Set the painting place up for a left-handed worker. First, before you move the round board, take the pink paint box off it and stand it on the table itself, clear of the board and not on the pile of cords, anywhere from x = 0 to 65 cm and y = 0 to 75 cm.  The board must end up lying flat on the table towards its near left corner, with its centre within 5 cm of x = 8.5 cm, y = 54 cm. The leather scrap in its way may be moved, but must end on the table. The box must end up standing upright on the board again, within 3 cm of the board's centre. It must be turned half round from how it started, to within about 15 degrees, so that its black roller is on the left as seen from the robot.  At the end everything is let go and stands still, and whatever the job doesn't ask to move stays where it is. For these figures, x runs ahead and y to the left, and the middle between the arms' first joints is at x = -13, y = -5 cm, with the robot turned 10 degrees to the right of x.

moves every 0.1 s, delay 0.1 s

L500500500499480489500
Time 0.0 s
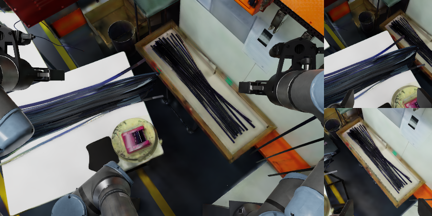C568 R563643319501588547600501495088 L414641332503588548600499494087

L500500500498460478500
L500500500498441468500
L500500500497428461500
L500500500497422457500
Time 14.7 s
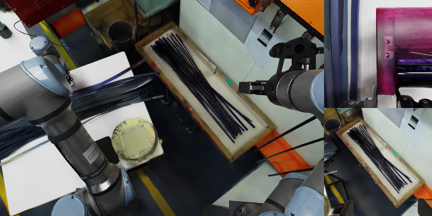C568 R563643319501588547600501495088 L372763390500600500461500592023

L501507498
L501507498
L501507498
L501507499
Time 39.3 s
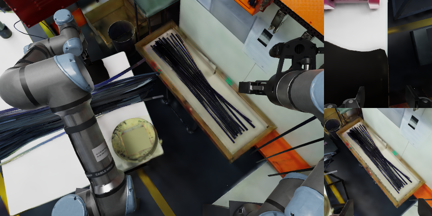C568 R563643319501588547600501495088 L392760422500600499461501592066

L500484501501500500516
L500489501
L500493501
L500496500
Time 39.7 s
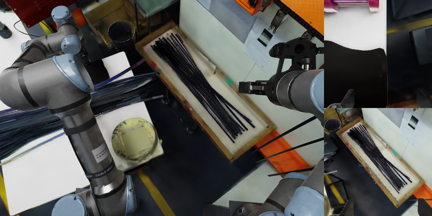C568 R563643319501588547600501495088 L392756422500600500461500592087

L500498500
hold
hold
hold
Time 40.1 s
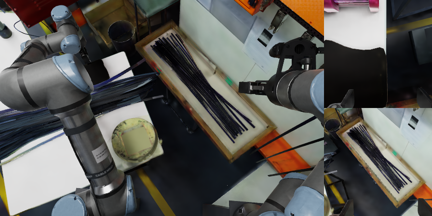C568 R563643319501588547600501495088 L392755422500600500461500592087

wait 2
L507500498
L527498491499500499500
L558496479498500498500
L594493462497501497500
L627491441496501496500
L607492448497501497500
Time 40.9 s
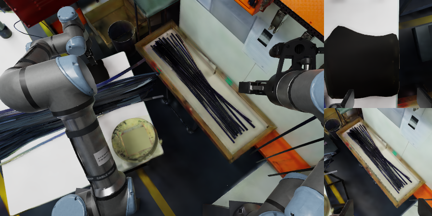C568 R563643319501588547600501495088 L403754418501600499461502592087

L624492429496501497500
L591494444497501498500
L609494421495501497500
L582496437496501498500
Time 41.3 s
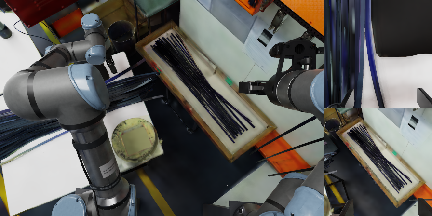C568 R563643319501588547600501495088 L431752403504600496462505592087

L601496410495501498500
L577497428496501498500
L591497401495501498500
L568498422496501499500
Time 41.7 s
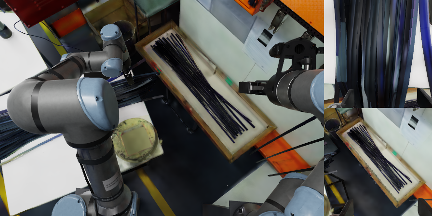C568 R563643319501588547600501495088 L453751385506600492463509592087

L578499396495501499500
L580500377494501499500
L563501397495501499500
L560501387495501499500
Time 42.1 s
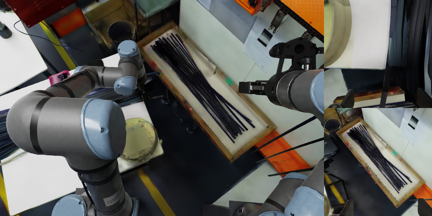C568 R563643319501588547600501495088 L474751358507599488464514592087

L551502388495501500500
L543503394495501500500
L532503412496501500500
L520503439497500500500
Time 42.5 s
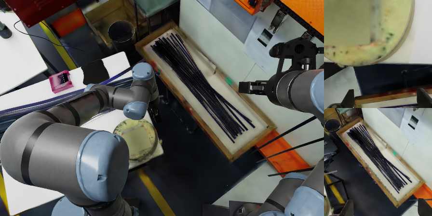C568 R563643319501588547600501495088 L484751335507598484465517592087

L511502463
L506501481
L503501491
L502500495
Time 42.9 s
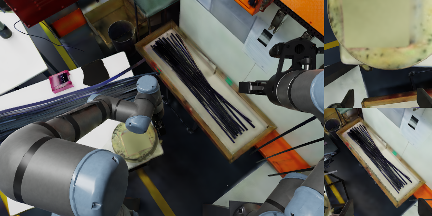C568 R563643319501588547600501495088 L488752324507598482465519592087

L501500498
hold
hold
hold
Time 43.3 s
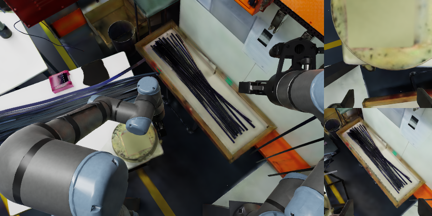C568 R563643319501588547600501495088 L488752323507598482465519592087

hold
L499506502
L498512502
L498518502
L498516502
L498518501
L498519500
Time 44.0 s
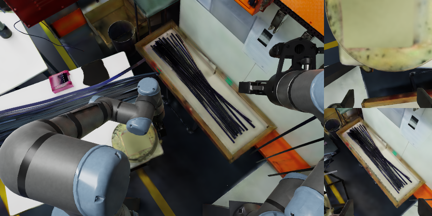C568 R563643319501588547600501495088 L488755323507598482465519592087

L498521500
L498523499
L496523498
L494523498
